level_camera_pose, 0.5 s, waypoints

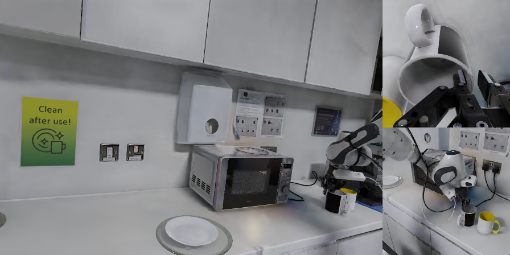R 752 384 1186, 1 97 25, -100 0 2, 23. Camera 474, 1 10 99, 99 -11 0
R688596546501597525400500502023

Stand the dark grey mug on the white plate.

R689596546500597526400500501000
